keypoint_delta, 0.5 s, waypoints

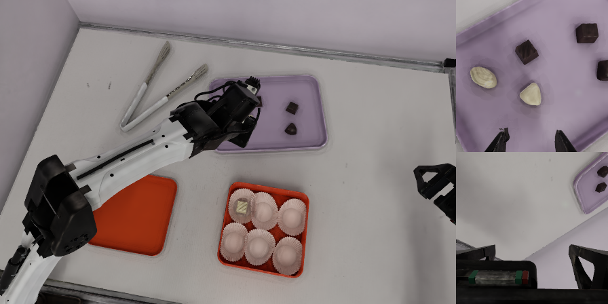R 390 583 158, -3 75 66, -78 -43 45, 90. L 24 689 349, 30 81 50, 86 0 -51, 38. Camera 758, -1 93 37, 100 1 0

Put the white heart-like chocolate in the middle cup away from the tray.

R500500500 L523554528505500499484500506
